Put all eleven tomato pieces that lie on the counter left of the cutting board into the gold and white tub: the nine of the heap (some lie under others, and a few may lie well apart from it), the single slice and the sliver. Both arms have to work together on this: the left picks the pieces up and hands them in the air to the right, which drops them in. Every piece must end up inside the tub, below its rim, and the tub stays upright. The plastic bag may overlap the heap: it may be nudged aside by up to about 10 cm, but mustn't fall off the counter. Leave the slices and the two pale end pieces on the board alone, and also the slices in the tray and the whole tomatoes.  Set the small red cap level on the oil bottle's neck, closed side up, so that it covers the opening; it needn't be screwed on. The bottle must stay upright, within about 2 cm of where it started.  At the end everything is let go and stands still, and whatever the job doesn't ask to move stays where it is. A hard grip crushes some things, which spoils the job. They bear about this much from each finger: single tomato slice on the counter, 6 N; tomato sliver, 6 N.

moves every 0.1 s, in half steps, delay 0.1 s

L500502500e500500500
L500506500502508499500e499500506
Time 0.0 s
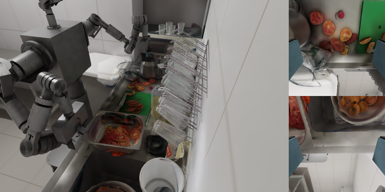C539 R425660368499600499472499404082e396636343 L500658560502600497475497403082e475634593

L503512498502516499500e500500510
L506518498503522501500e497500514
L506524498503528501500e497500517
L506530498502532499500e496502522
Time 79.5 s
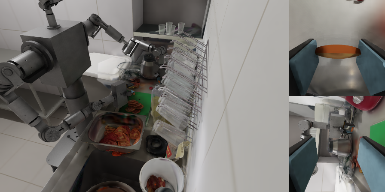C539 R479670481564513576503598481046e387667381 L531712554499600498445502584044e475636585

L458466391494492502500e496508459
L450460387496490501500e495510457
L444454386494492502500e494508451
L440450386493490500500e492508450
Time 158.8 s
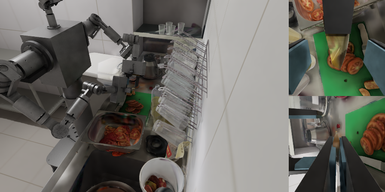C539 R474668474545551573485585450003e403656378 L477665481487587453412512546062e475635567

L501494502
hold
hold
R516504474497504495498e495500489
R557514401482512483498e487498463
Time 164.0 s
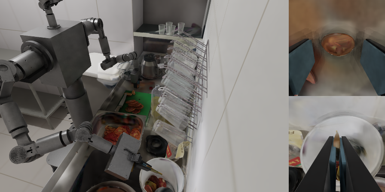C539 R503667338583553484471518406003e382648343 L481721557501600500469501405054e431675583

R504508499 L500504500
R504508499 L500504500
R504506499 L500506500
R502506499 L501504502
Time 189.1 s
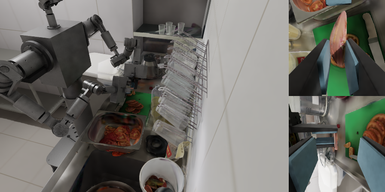C539 R474668474545551573485585450046e400660383 L480673482490588453413515548015e460651554

L487488487502496506490e507490493
L493494493e504494495
L498498497e502498499
hold
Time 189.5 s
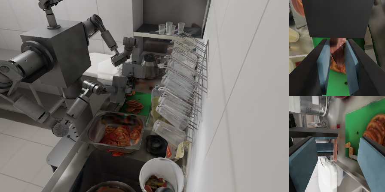C539 R474668474545551573485585450046e400660383 L477671479488588454412512546015e462649553

hold
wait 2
R500500500500500500460
R500500500499500498460
R500500500499500498470
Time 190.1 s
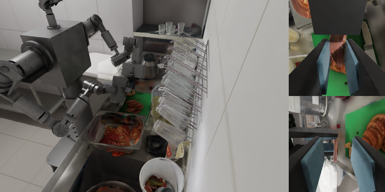C539 R474668474545551573485585449021e400660383 L477671479488588454412512546015e462649553

R500500500500500500489
hold
hold
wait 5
L500500500500500500538
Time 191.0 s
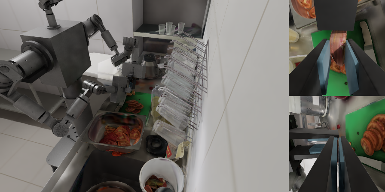C539 R474667474546551573485585450001e400660383 L477671479488588454412512546015e462649553

L500500500498500501538
L502488506500500500525
L503478512500500500505e527478523
L507464517e535470530
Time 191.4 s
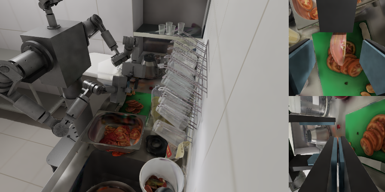C539 R474667474546551573486585449001e400660383 L477669479487587453412512546052e463648553

L510458525
L506476513
L502494503
hold
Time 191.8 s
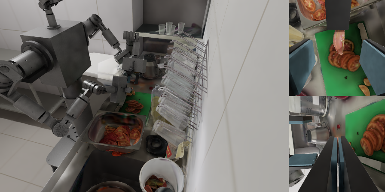C539 R474667474546551573486585449001e400660382 L478663482488587452412513546052e467643557

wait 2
R519508468495504496500e495500486
R566522380479516483500e489496452
R610530266457528469500e478488414
R621522172438536465500e463480388
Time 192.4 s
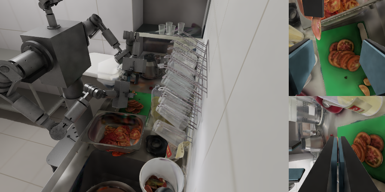C539 R484671455556555562489579440001e398659376 L478663482488587452412513546052e467643557

R566508294462524480500e477484434
R545486270458524480500e469480429
R546462139427536474500e449464397
R519470267457526486500e466474436
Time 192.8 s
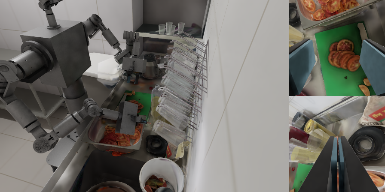C539 R500671394578558523486551415001e391655358 L478663482488587452412513546052e467643557

R492460303460520491500e466476446
R479438251446524491500e456468435
R476448318464522493500e467476455
R488480436487508499500e487492485
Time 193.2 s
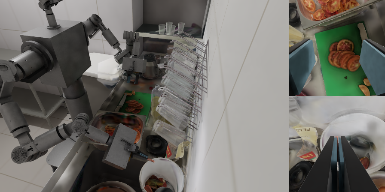C539 R499661344584554487473520406001e382649344 L478663482488587452412513546052e467643557

R498498489
hold
hold
hold
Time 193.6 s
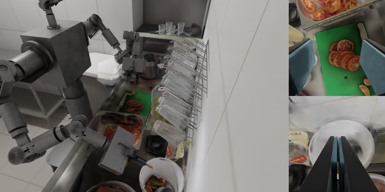C539 R498659339583553484471517406001e381648342 L478663482488587452412513546052e467644558

L511514509499496503500e498508511
L542552537498486511500e491530544
L578600580496472519500e481552586
L600638630496460522500e465564620
L604658676500452517500e451560639
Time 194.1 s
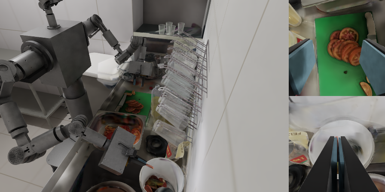C539 R498659339583553484471517406001e381648342 L490678495487584448405504532052e464651570

L596656710504452509500e443546640
L577636718508456502500e440530625
L552600692511464498500e451514598
L526558625509480499500e470504559
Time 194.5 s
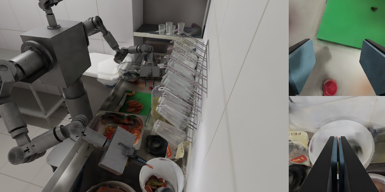C539 R498659339583553484471517406001e381648342 L510708538501585448400500498052e453660597

L506522549503492501500e490500521
L501504509
hold
hold
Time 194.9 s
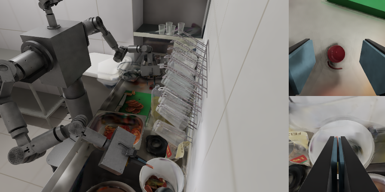C539 R498659339583553484471517406001e381648342 L512713549504587450400500492052e450661604

hold
R506510498 L501506497500502500493
R511520498 L501512497500502500493
R511522498 L502514499
R509518499 L502512499
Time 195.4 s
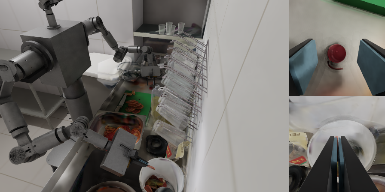C539 R500661339584553484471518406001e382649343 L512715549504587450400500492046e450661603

R509516499 L500510500
R509516499 L500510500
R506514498 L502510499
R506512498 L502510499
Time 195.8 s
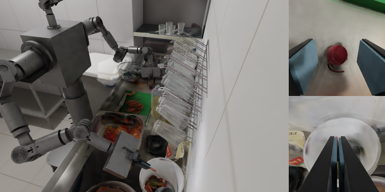C539 R502665338583553484471518406001e382649344 L513717549504586450400500492046e450661603

R506512498 L500508500
R506510501 L500506500
R504508499 L500504500
R504508499 L500506500
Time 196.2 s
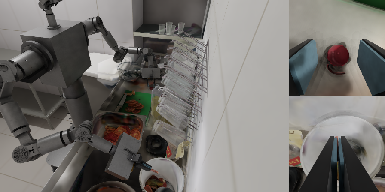C539 R503667338583553484471518406001e383650345 L513719549504586450400500492046e449661602

R503508501 L500506500
R503506501 L500504500
R504506499 L500504500
R504506499 L500504500
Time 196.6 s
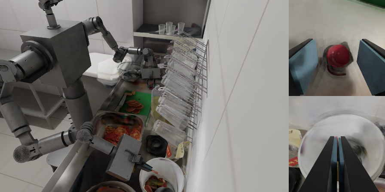C539 R504668338583553484471518406001e383650345 L513720549504586450400500492046e449661602

R503506501 L500504500
R502506499 L500504500
R502504499 L500504500
R503504501
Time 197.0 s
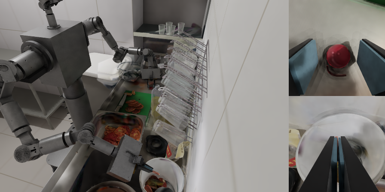C539 R505669338583553484471518406001e384651346 L513720549504586450400500492046e449661602

R503504501 L498504501
R502504499 L498504501
R503504501501500497500 L500502500
R501504502 L500504500
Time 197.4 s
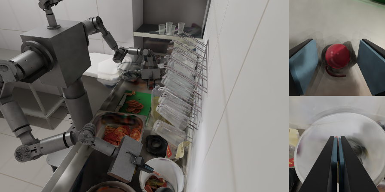C539 R505670338584552484471517406001e384651346 L513721549504586450400500492046e449662602

R500506500
R502504499 L501502502
R503504501 L501504502
R503504501
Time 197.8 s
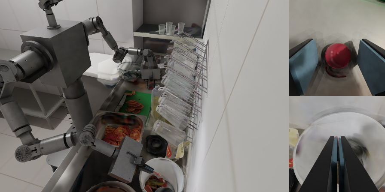C539 R505671338584552484472518406001e383651347 L513722549504586450400500492046e449662602

hold
hold
hold
hold
R500500500500500500540 L500500500503500501476
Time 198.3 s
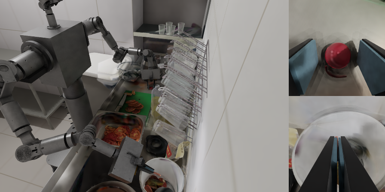C539 R506672338584552484472518406001e384651347 L513722549504586450400500492046e449662602

R500500500500500500540 L500500500503500501476
R500500500500500500532 L499500498500500500490
R500500500500500500513 L500500500500500500495
L500500500500500500495
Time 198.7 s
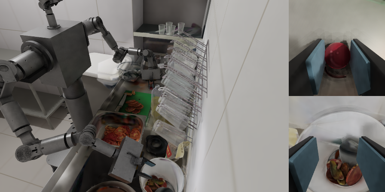C539 R506672338584552484472518406045e384651347 L513722549504587450400500492027e449662602

L500500500500500500495
L500500500500500500505
hold
R489480502 L500486500
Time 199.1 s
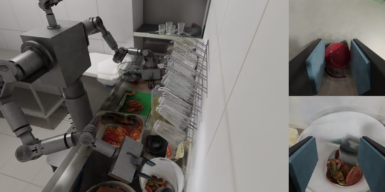C539 R506672338584552484472518406046e383651346 L513722549504587450400500492027e449662602

R477462506 L500470500
R467442505 L500456500
R461428507 L502446499
R478458503 L503468501
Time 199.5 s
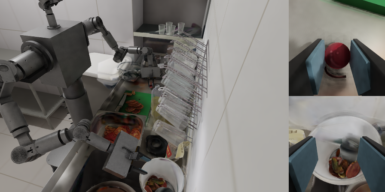C539 R500663339584553484472517406046e382650344 L512715548504587450400500493027e450661602

R497490499 L503492501
hold
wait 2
L500482478500496500500
L500462457500492500500
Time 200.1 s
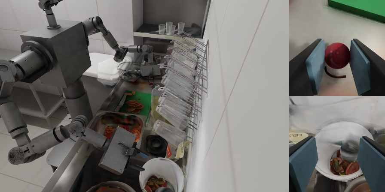C539 R498659339584552484472518406046e381649342 L513711547504587450400500491027e451660602

L502444436500492500500
L502430421500490500500
L503426416499488498500
L503426416499488498500
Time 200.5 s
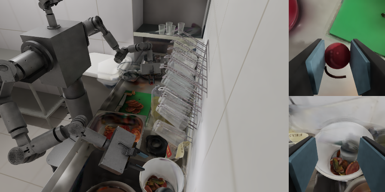C539 R498659339584552484472518406046e381649342 L513699533508587451401499483027e455659594

L503426416499488498500
L503428416499488498500
L502428414499488498500
L504428413499488498500
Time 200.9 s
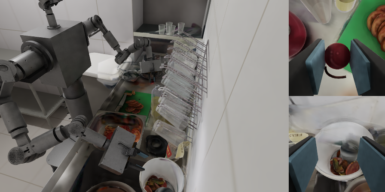C539 R498659339584552484472518406046e381649342 L513683515513587452404500473027e461655580

L503428411499488498500
L501430412499488498500
L501430412500488500500
L501430412500488500500
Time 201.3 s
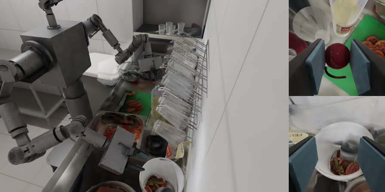C539 R498659339584552484472518406046e381649342 L514668496518587453407500463027e466647563

L501430412499488498500
L501430412499488498500e522426447
L500460450e518452480
L502490492
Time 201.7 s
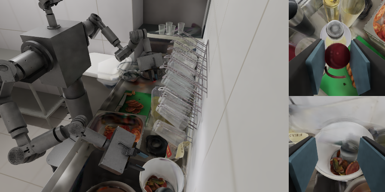C539 R498659339584552484472518406046e381649342 L514655478523586455411500455027e470634550

hold
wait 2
L504502492
L508504487
L508502487
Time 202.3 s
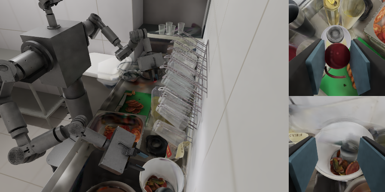C539 R498659339584552484472518406046e381649342 L515655478523587456411500454027e471632549

L508502490e516480516
L504500495e520480523
L507502500
L507504493
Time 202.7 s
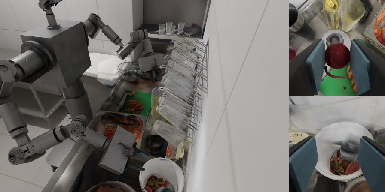C539 R498659339584552484472518406046e381649342 L516655475523587455411500455027e473629551

L506502491
L506502494e511484509
L506500494e513484513
L505500497
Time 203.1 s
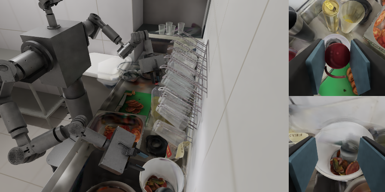C539 R498659339584552484472518406046e381649342 L517656473522587455411500455027e474627551

L504502495
L502502496
L502502499
L502502499498502501500e508490512
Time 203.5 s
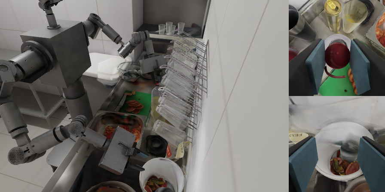C539 R498659339584552484472518406046e381649342 L518656473523587456411500454027e475626552

L501502497e509488510
L504504499
L503504498
L502504499
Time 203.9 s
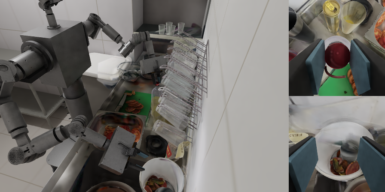C539 R498659339584552484472518406046e381649342 L518657472522586455410499456027e475625553

L501504497
L501504497
L502502499e506490506
L503502498e507488507
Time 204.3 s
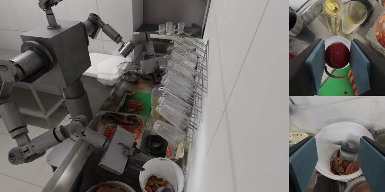C539 R498659339584552484472518406046e381649342 L518657472522586455410499456027e476625553

L504504499
L502504499
hold
hold
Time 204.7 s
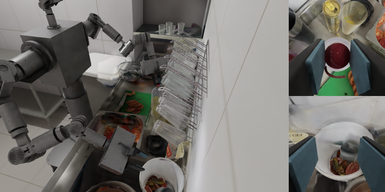C539 R498659339584552484472518406046e381649342 L519658471522586455410499456027e476624554

hold
hold
L501500497
L501500497
L499500496
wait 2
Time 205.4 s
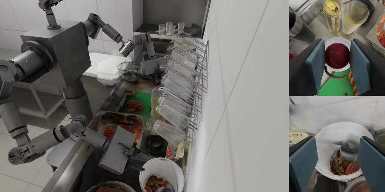C539 R498659339584552484472518406046e381649342 L519658471522587455411499455027e476624553

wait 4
L501500497
hold
L499500496
hold
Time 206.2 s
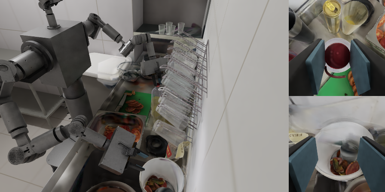C539 R498659339584552484472518406046e381649342 L519658471522587455411499455027e476624553

hold
hold
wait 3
L500500500500500500521
L500500500500500500521
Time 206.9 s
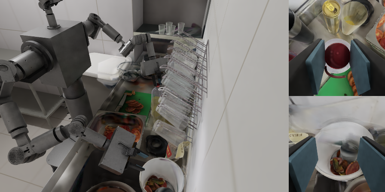C539 R498659339584552484472518406046e381649342 L519659470522587455411499455033e476624553

L500500500500500500509
hold
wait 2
L497488507
L495476513
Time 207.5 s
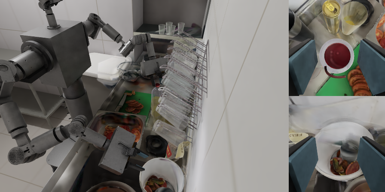C539 R498659339584552484472518406046e381649342 L519658470522586455410499456047e476623553

L490458521
L486444529
L489442529
L491446526
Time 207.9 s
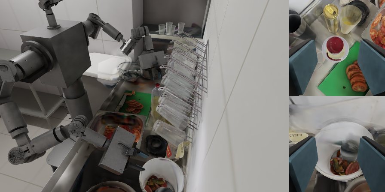C539 R498659339584552484472518406046e381649342 L516648475522586454410499456047e478620555

L495472513
L499494503
hold
hold
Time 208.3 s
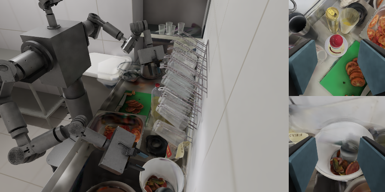C539 R498659339584552484472518406046e381649342 L516642477522586454410500456047e479618557

hold
hold
hold
hold
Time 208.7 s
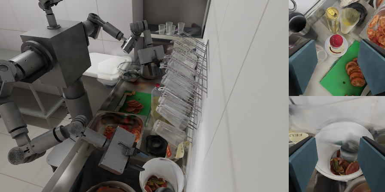C539 R498659339584552484472518406046e381649342 L516642477522586454410500456047e479618557

hold
hold
hold
hold
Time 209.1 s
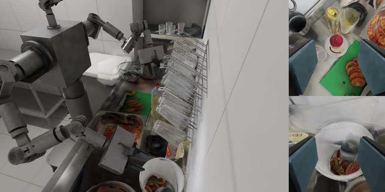C539 R498659339584552484472518406046e381649342 L516642477522586454410500456047e479618557

hold
hold
hold
hold
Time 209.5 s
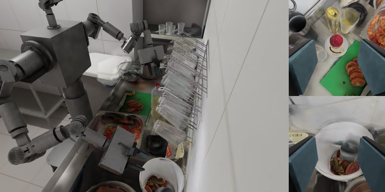C539 R498659339584552484472518406046e381649342 L516642477522586454410500456047e479618557

done
